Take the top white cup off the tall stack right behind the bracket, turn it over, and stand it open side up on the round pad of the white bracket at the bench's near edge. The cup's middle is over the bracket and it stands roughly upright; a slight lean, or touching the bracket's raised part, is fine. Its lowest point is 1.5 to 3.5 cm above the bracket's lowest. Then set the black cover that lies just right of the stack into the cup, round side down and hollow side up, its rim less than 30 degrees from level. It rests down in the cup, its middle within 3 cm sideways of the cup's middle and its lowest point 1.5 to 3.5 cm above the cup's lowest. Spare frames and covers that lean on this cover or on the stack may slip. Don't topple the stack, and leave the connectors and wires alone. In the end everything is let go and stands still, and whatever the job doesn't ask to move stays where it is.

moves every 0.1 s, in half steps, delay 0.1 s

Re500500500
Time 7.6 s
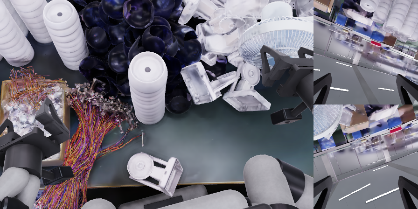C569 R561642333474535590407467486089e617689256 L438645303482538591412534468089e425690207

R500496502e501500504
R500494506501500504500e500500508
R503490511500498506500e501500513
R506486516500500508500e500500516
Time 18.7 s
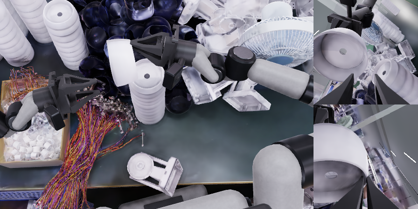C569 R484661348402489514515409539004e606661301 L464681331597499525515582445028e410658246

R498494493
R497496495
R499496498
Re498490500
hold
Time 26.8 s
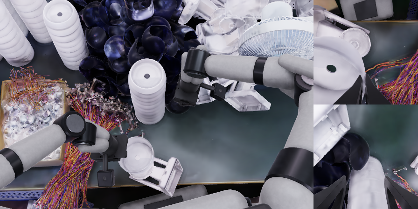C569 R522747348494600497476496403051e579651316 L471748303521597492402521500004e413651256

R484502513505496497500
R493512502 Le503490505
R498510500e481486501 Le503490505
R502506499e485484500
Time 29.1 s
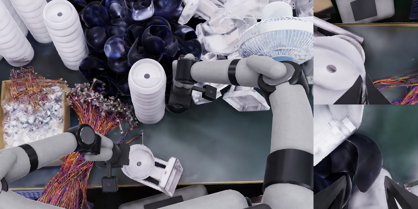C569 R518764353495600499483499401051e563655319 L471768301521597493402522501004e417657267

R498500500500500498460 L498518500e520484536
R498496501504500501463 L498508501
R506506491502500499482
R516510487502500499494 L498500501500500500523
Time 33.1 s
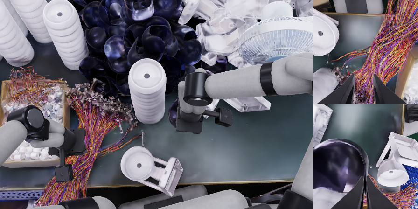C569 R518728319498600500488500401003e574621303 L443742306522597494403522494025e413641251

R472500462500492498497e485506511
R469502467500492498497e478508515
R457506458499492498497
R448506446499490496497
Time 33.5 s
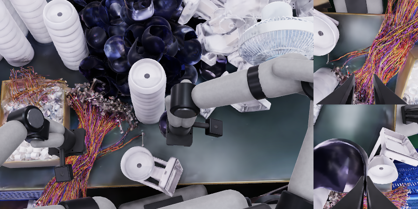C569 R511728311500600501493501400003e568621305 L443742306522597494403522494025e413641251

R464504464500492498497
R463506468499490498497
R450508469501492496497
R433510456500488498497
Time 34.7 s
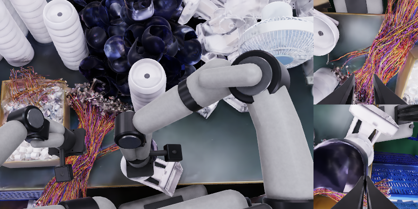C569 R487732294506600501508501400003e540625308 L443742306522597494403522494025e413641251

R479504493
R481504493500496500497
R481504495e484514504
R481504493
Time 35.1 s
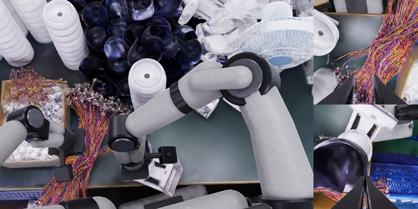C569 R485732293506600501510501401003e537626308 L443742306522597494403522494025e413641251

R481504493500498500497
R487504495
R490502498
R494500500
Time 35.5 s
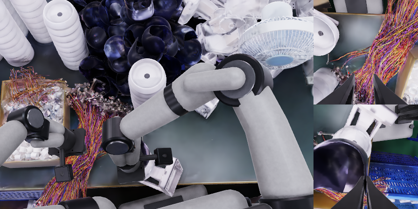C569 R483733291507600502511501401003e535627308 L443742306522597494403522494025e413641251

R495500503
R496500501
R496500499
hold
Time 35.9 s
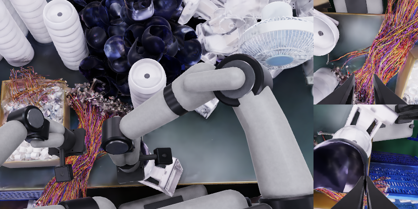C569 R483733292507600502511501401003e535627308 L443742306522597494403522494025e413641251

hold
hold
hold
R500518500
R500534500
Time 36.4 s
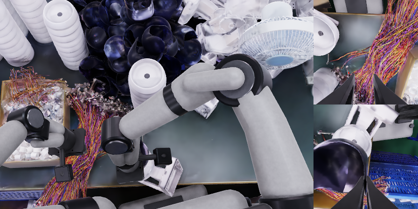C569 R482733291506600501511500401003e534629309 L443742306522597494403522494025e413641251

R500556500501500502497
R501566502
R500558500
R499546498
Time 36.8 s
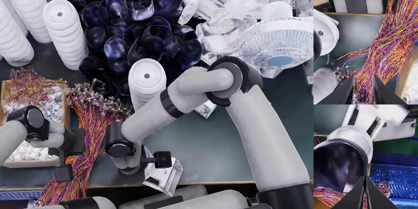C569 R483745292506600501510501401003e532635311 L443742306522597494403522494025e413641251

R496536499
R500532500
R500524502
R500520502
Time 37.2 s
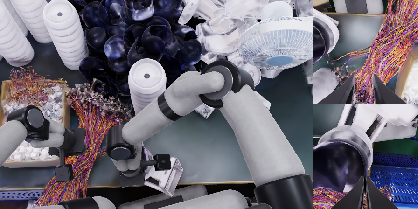C569 R482751291506600501510501401003e531640312 L443742306522597494403522494025e413641251

R498510501
R498504501
R500502502504500501525
R500502502504500501525
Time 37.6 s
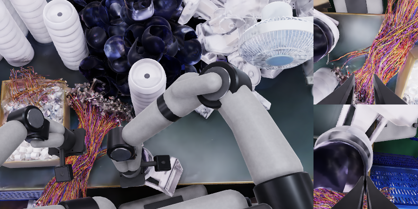C569 R482752292505600502510502401009e530641312 L443742306522597494403522494025e413641251

R500502500500500502519
hold
hold
hold
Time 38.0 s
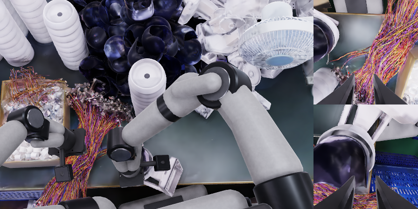C569 R482752292505600503510502401027e530641312 L443742306522597494403522494025e413641251

hold
hold
hold
R500482500
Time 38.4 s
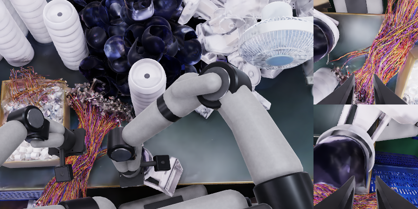C569 R482752292505600503510502401027e531640312 L443742306522597494403522494025e413641251

R500464500
R502444499
R506432500
R530424512
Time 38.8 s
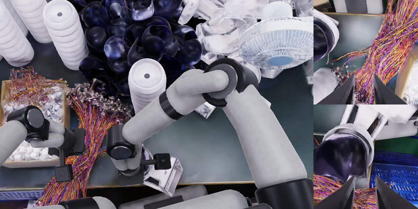C569 R482743292504600502510502401027e535634311 L443742306522597494403522494025e413641251

R548418520
R564418531
R565418535e594454489
R555432528e581470489
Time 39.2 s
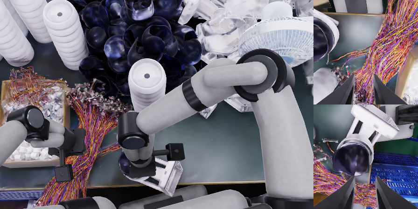C569 R493726296505600502511502401027e547624308 L443742306522597494403522494025e413641251

R542448521
R522474510
R508490502
hold
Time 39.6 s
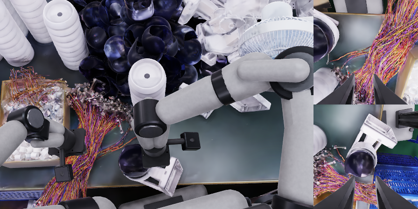C569 R498720299504600502509502400027e557620307 L443742306522597494403522494025e413641251

hold
hold
hold
hold
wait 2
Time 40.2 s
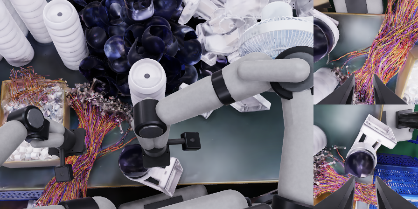C569 R499720299505600502510502400027e557620307 L443742306522597494403522494025e413641251

hold
hold
hold
hold
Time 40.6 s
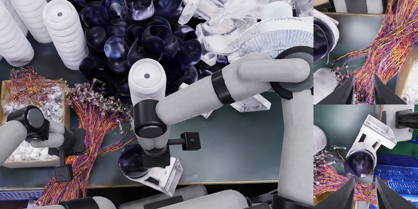C569 R499720299505600502510502400027e557620307 L443742306522597494403522494025e413641251

hold
hold
hold
hold
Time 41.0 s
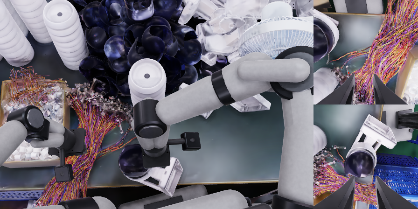C569 R499720299505600502510502400027e557620307 L443742306522597494403522494025e413641251

hold
hold
hold
hold
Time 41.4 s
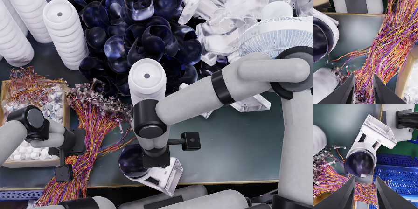C569 R499720299505600502510502400027e557620307 L443742306522597494403522494025e413641251

done
